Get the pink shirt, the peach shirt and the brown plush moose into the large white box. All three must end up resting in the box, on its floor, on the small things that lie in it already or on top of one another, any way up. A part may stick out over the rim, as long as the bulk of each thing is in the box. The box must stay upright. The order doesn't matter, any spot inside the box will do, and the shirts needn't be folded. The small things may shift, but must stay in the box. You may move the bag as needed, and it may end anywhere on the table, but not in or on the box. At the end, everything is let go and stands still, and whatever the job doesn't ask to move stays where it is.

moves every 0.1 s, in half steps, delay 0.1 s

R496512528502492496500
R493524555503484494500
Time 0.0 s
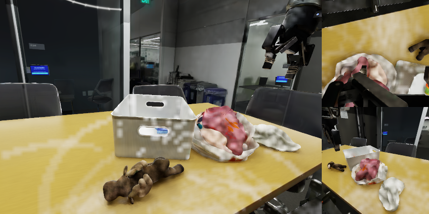C515 R580512362475597493407474474087e645434258

R489534581506476490500
R489530576504478491500
R486530583503476489500
R484530591505472488500
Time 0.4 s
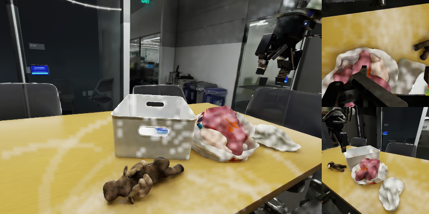C515 R579517370479598493409478465087e641429267

R483532601506470487500
R485526585506476490500
R486528587506474490500
R487530591506472490500
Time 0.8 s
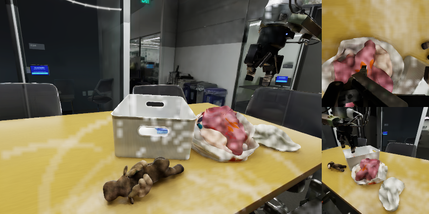C515 R577521381485599494413484454087e635425279

R485532601507470489500
R487526584506476490500
R485528590506476490500
R486530594506474490500
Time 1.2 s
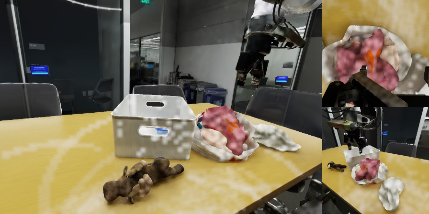C515 R575526391490599495418489444087e630422291

R484532600507472489500
R488528586506476490500
R487526580504478491500
R489520572505480492500
